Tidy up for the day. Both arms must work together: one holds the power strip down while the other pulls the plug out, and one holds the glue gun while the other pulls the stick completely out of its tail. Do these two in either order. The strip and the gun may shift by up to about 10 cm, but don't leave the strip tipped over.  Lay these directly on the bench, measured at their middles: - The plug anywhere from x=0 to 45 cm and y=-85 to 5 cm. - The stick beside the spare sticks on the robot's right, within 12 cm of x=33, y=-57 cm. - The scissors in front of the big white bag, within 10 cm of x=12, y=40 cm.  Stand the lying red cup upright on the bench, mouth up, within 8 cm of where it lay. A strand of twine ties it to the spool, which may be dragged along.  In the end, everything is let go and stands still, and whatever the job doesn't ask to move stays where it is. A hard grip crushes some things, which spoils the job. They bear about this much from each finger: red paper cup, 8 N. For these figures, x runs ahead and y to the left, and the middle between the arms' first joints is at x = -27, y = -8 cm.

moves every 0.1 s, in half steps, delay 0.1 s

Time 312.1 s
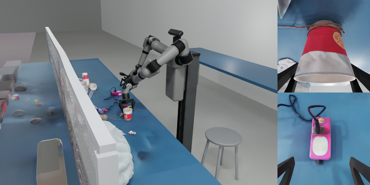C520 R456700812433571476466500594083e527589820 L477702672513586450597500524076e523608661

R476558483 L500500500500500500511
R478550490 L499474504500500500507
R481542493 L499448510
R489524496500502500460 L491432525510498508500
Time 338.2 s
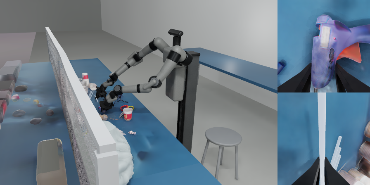C520 R401708761444582486422443476006e498619792 L425711701463582543580505559034e526640668

R507496545502522494494 L492506504
R505494557506524496494 L497510501
R508496560505528493494 L496510501
R507496547504520495494 L497508501
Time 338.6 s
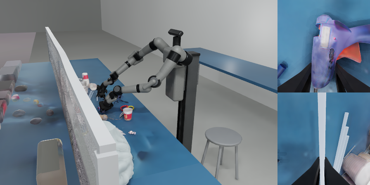C520 R402708770445584496417445487006e498617794 L424712701462582543580506559034e525639669

R506500544503518497494 L497506501
R505504540503518497494 L497506501
R507506541504518495494 L497504501
R506506536502516494494 L497504501
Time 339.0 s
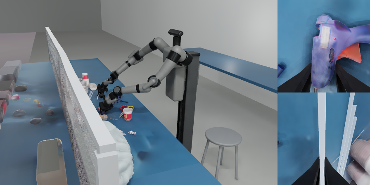C520 R404709779448585507414449496006e499616795 L424714701462582543580506559034e525639670

R503502522501510498494
R502508511500506500494
R504516508 L499504502
R504518508 L500504500
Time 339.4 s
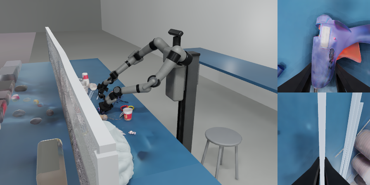C520 R404710784450586511413450500006e499617795 L424714701462582543580506560034e525639671

R501512503 L500504500
R498508499 L500504500
R496508501
R497508501 L499502502
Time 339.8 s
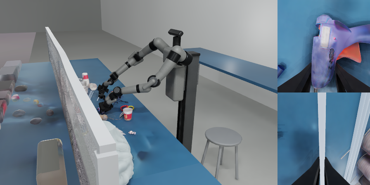C520 R405713784452587511413451502006e498619794 L424714701462582542580507560034e525639671

R499510502 L499502502
R497504501 L500504500
R496498501
R494496500
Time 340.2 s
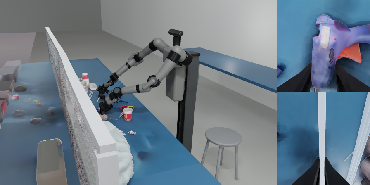C520 R405715785452587511413452502006e498620793 L424715701461582542580507560034e524639671

R496496501
R496496501
R496496501
hold
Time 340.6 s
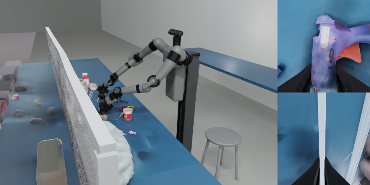C520 R405714784451587511413451502006e498620793 L424715702461582543580507560034e524639671

hold
R499498502500502500514 L500500500500500500516
R500500500500502500512 L500500500500500500516
R500500500500502500510 L500500500500500500515
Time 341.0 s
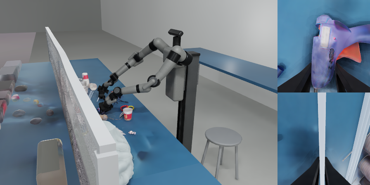C520 R405714784451586511413450502012e498620793 L424715702461582543580507560040e524639671

hold
hold
hold
hold
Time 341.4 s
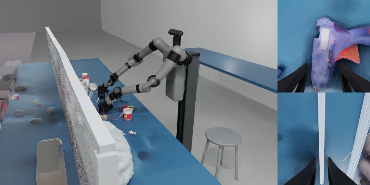C520 R405714784451586511413450502017e498620793 L424714702461582543580507560049e525639671

R507488498500500500505 L504474495
R516474497500500500505 L507448492
R524456492500498500511 L521424495494506498500
R529444502502500501509 L534414495487512495500
R535436502499502502514 L547436510481522493500
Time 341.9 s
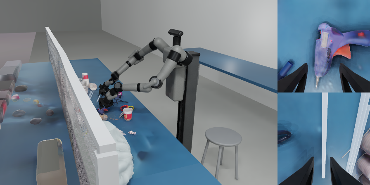C520 R409709782451587511413451502026e500615797 L426703701462583541581508558049e528639664

R540436499499502502511 L551458518477526494500
R526462505500500500506 L536486511485516495500
R527462503500500500511 L534488512486516493500
R542454496501500498511 L547486517480522491500
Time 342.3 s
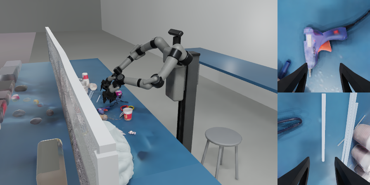C520 R415699781450586511414450502040e503606803 L434695705470589535588513545049e529634658

R531466496501500498507 L534486518485518495500
R521464501499502502509 L529482519484518497500
R534464501500502500508 L545488522477522492500
R535466497501500498509 L555488530475528491500
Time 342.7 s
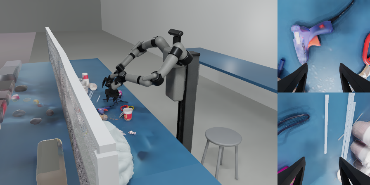C520 R421692780451586511413450502052e507600807 L441693708478594527594513531049e528629656

R522470499500500500506 L550486526475528493500
R513484500 L550490526475528493500
R508496503 L552496527474526491500
R506502502 L554500532475528491500
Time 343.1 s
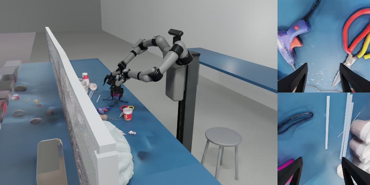C520 R424687779450586511414450502059e509595809 L451692712486598514598513512049e526622656

R506502502 L553502536475528493500
R506502502 L553506531475528493500
R506502502 L553508531475526491500
R504502499 L531502520485516495500
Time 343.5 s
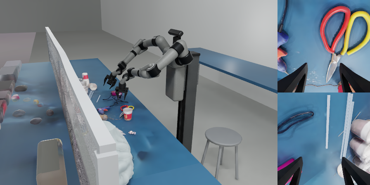C520 R425687780450586511413450502059e509595809 L461694718492600499599508491049e523616661

L526506518489514496500
L530512513485514495500
L534516512485514495500
L523508512491510497500
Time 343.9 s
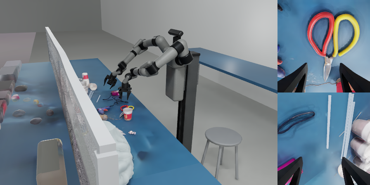C520 R425687779451586511413450502059e509595809 L469696723495599488597503477049e521613666

L512510502494504498500
L507516498
L506520496
L507518498497500497500
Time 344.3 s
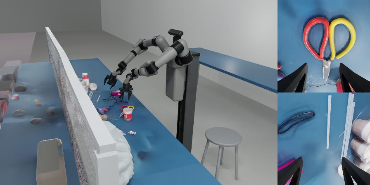C520 R425687779451586511413450502059e509595809 L470697724495599486596501474049e520613668

L509516499
L506514500
L506514500
L507514498498502499500
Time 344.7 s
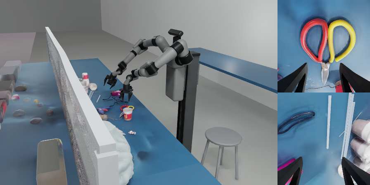C520 R425687779451586511413450502059e509595809 L471700724496599485597500474049e520614669

L506512500
L506508500
L502504501
hold
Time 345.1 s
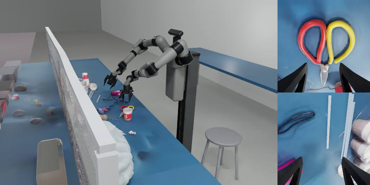C520 R425687779451586511413450502059e509595809 L471701724496599484596500474049e520615669

L503504499
L503504499
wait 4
L501526496498502499500
L504550495498504499500
L508562494
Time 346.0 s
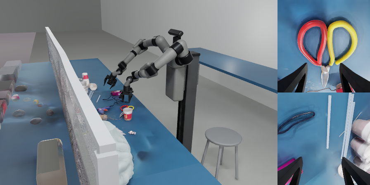C520 R425687779451586511413450502059e509595809 L471705723495598483596500472049e520617670

L507558498501504498500
L503542503
L503532503
L501514503502500501460
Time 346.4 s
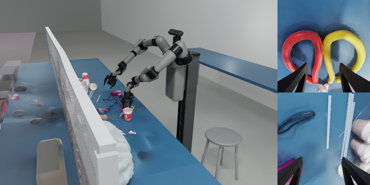C520 R425687779451586511413450502059e509595809 L472715722496598483595499470049e522623671

L501504503500500500460
L500500500500500500465
L502498501500500500469
L502498501501500498469
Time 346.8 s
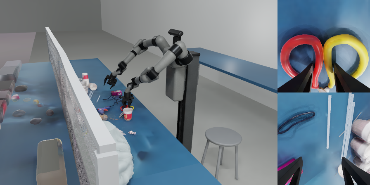C520 R425687779451586511413450502059e509595809 L472716722495598483595499470031e522624672

L500500500500498500469
L504486514
L510472527
L508442524
L503416516
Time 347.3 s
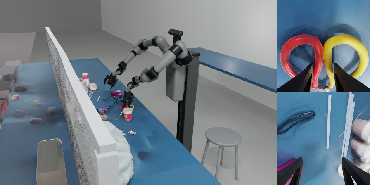C520 R425687779451586511413450502059e509595809 L473714725495598483596500470031e521622672

L496410501
L493412491
L496430492
L497446497
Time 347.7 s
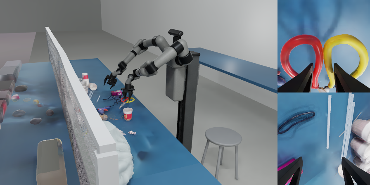C520 R425687779451586511413450502059e509595809 L473697727494598483595500469031e520613670

L499472497
L499488497
L501496498
L501496498
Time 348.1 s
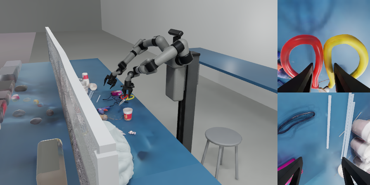C520 R425687779451586511413450502059e509595809 L473693727494598483595500469031e519609669

L501496498
L501496498
L500494500
L499496502
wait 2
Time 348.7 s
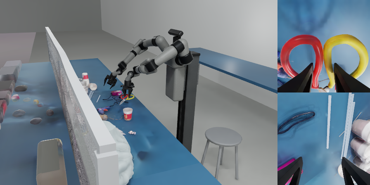C520 R425687779451586511413450502059e509595809 L473692726494598483595500470031e520609668

hold
L509494474501502498490
L519490447
L520492424497504501490
L521494423
L522494427499506502490
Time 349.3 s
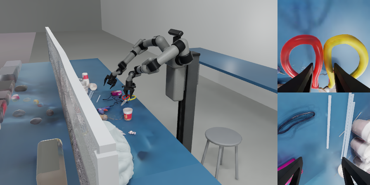C520 R425687779451586511413450502059e509595809 L477690717496598483595499469031e523606660

L515500450
L514502448
L520502443501506503490
L527502431500506500490
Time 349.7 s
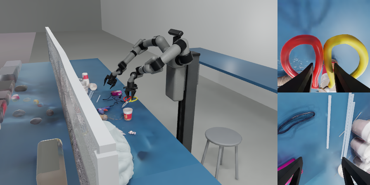C520 R425687779451586511413450502059e509595809 L481689706495599484594499467031e529602651

L516504442
L516502448499504502490
L521500448501508503490
L527504429
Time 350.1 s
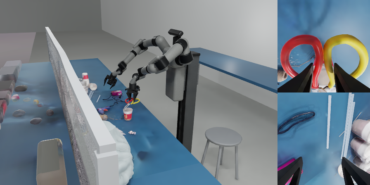C520 R425687779451586511413450502059e509595809 L485689695495599484593499464031e536598643

L516504444
L516502448499504502490
L521500448502510501490
L525500428
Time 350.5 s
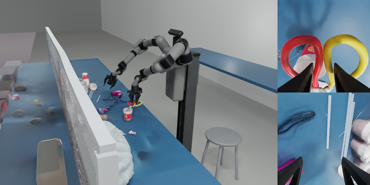C520 R425687779451586511413450502059e509595809 L489689684495599484592498462031e543595636

L516502444
L517502451499504502490
L522502450501508503490
L527502429499504502490
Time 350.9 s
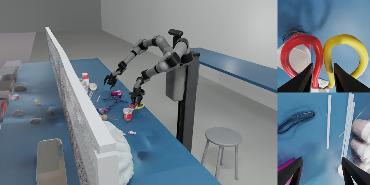C520 R425687779451586511413450502059e509595809 L492689674495599484592498461031e551591632

L515502446
L515502450499504502490
L520506443501508503490
L527508423
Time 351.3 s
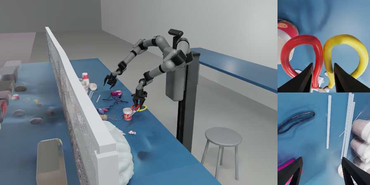C520 R425687779451586511413450502059e509595809 L497689662494599485590499457031e560587629

L519506445
L516508448499502502490
L520514443500508500490
L528520427
